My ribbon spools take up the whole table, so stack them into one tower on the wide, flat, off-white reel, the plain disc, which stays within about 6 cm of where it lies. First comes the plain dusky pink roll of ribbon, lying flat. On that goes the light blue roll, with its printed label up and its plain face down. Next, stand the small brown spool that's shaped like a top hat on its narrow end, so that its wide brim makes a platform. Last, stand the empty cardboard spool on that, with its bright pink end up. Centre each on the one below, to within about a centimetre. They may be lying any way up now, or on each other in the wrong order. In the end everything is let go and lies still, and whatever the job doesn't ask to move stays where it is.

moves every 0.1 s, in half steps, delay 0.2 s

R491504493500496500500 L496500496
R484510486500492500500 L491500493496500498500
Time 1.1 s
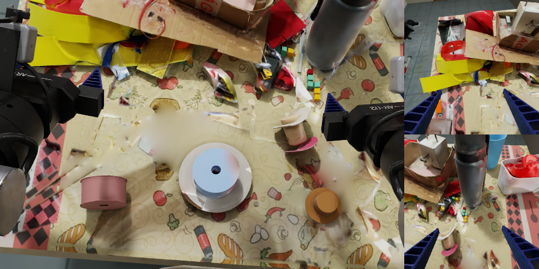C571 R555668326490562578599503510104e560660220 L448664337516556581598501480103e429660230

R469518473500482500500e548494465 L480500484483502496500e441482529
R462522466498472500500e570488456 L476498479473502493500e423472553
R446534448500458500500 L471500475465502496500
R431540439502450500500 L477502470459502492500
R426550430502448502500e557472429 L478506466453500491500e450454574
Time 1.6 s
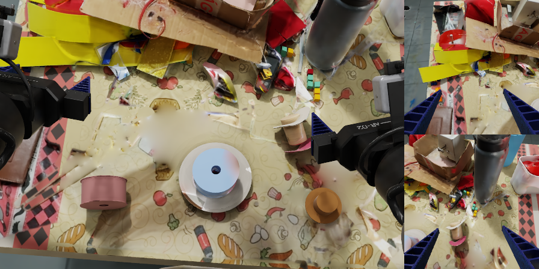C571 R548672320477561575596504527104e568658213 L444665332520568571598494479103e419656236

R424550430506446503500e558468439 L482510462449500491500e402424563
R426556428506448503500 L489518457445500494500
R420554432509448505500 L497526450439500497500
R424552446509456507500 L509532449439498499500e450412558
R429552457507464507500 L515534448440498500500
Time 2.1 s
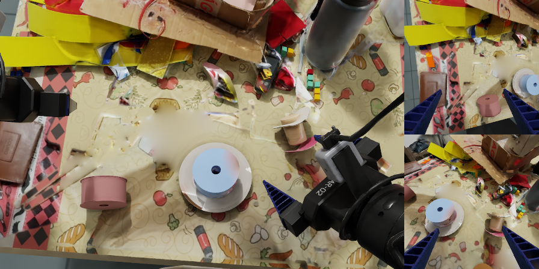C571 R527682303441555559571501570104e579653199 L441669321527591532596476486103e403641253

R449540479504482504500 L528542447438498501500
R468526501 L536546446438498503500e525456564
R483508506e510498515 L539552452450500503500
R492502503e524492514 L542554459462498504500
L533544468478500502500
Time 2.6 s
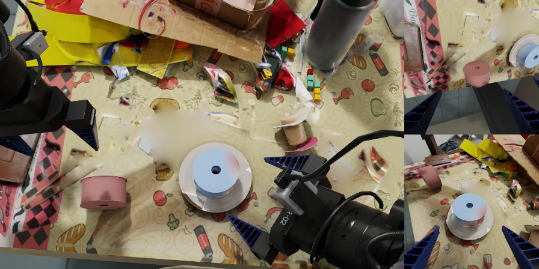C571 R513692297428550548556500583104e580652199 L449679306528594481596472502103e400626267

L516530482492500503500e499492506
L506514495e488486501
L498504498
hold
hold
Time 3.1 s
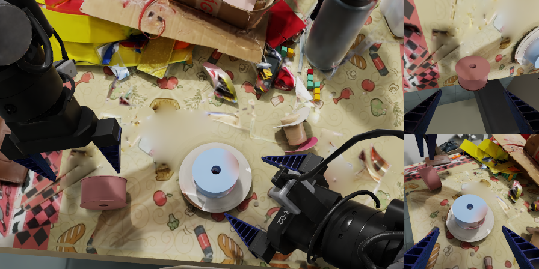C571 R513692297428550548556499583104e583651200 L454687300526591468597475506103e405626271

hold
R494504505
R489510507
R472520517
R458530525e482516536
R453530529e482516542
R455532529
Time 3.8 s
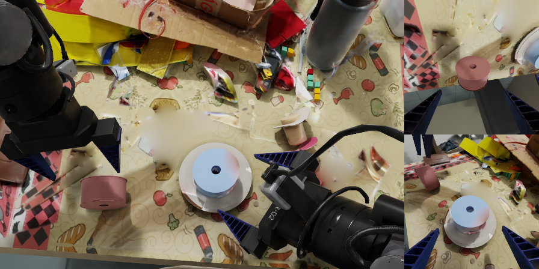C571 R509695299428550548556500583104e580653203 L454687300526591468597475506103e405626271

R466522522
R477514513
R491508507500498500460
R496502502500498500460e505498508
R500500500500500500467
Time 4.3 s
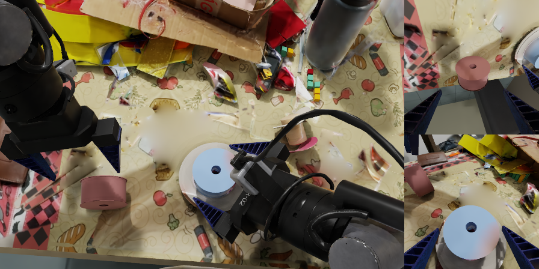C571 R501701305428550548556500583097e576656210 L454687300526591468597475506103e405626271

R500500500500500500484
R500500500500500500484
R500500500500500500484
R502486500
R502472500
R531448507487504509490
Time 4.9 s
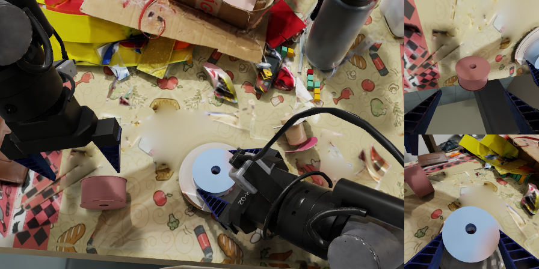C571 R500701305428550548555501583074e577656211 L454687300526591468597475506103e405626271

R557434510474510519490
R589434521461516526490
R601444519446516536490
R617456526441518535490
R619462525439520533490
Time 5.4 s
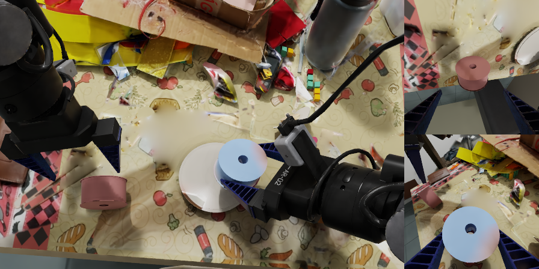C571 R512687305422548540558532575074e585652216 L454687300526591468597475506103e405626271

R609470522441518529490
R599474521444516526490
R570480517464510516490
R546488513481506508490
R519494506490502505490
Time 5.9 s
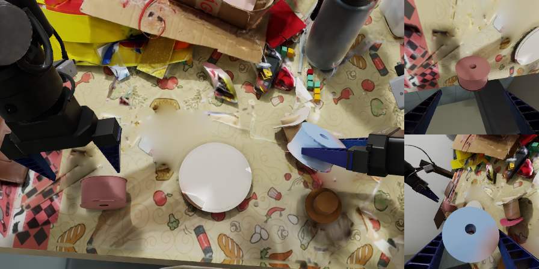C571 R538679309414543527551577538074e596643228 L454687300526591468597475506103e405626271

R509496505
hold
hold
hold
L502508498
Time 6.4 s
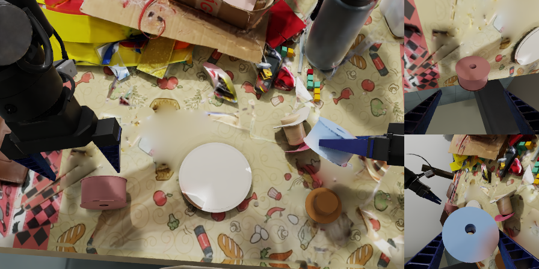C571 R542678311413543526549581532074e597641232 L454687300526591468597475506103e405626271

L506516495
L510538485
L516554478e491502493
L517560474e491500493
L512558477
L510542483
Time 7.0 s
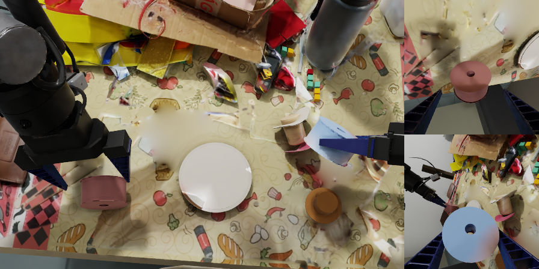C571 R542678311413543526549581532074e597641232 L457695298527591468596474506103e404627270

L506528485
L501514494500500500460
L500508496500500500460e494494501
L498502498500500500467e494492503
L498500500500500500484
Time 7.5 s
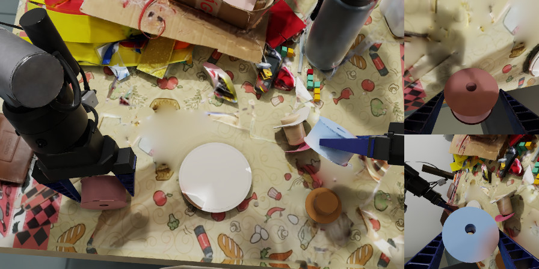C571 R542678311413543526549581532074e597641232 L459703295526591468596474506082e405629269

L500500498500500500484
L500500498500500500484
L500486500
L500472500
L523444506512510485490
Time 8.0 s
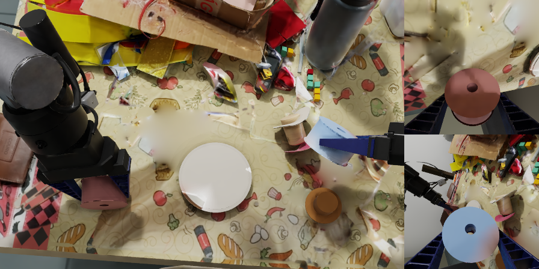C571 R542678311413543526549581532074e597641232 L459703295526591468596474506073e404628268

L543426511525520471490
L558438512540526459490
L566456513549532452490
L567472509555532454490
L568482511560530457490
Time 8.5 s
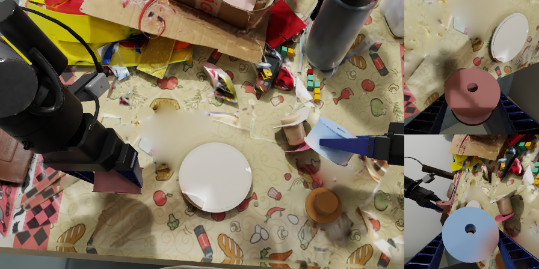C571 R542678311413543526549581532074e597641232 L469689298543589483587454483073e397626264

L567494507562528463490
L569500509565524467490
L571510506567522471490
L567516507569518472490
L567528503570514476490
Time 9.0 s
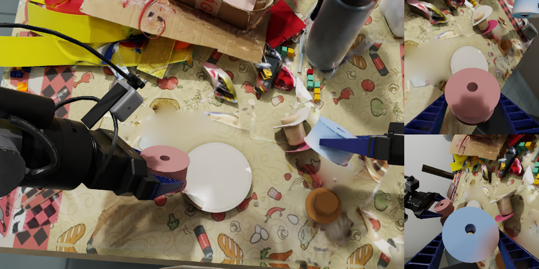C571 R542678311413543526549581532074e597641232 L487686303571568516558455432073e392634247

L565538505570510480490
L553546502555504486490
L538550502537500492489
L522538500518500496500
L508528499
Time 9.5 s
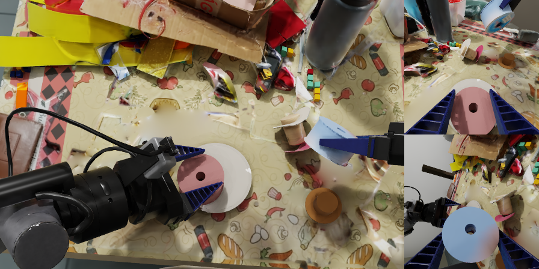C571 R542678311413543526549581532074e597641232 L503693306584536540544496410058e399646233

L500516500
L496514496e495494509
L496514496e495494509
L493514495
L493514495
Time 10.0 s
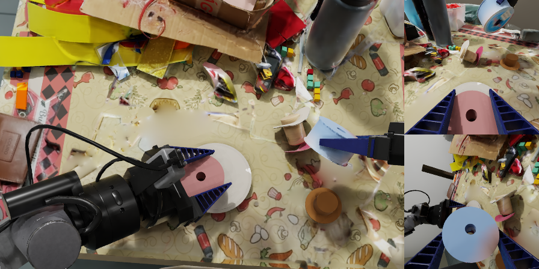C571 R542678311413543526549581532074e597641232 L506695306585532542545500410057e401647234

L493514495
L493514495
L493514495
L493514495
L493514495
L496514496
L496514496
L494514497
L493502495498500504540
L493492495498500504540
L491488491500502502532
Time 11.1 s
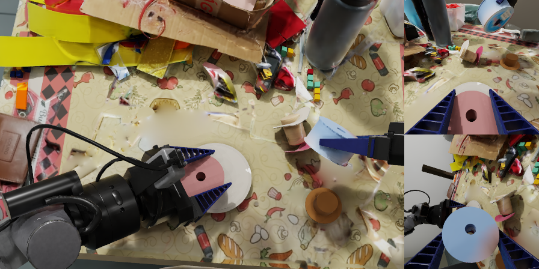C571 R542677311413543526549581532074e597641232 L506695306585532542544500410057e400647234

L489486495500500498513
L481496494500498498505e468468522
L475500491e466464522
L483518490
L493532493
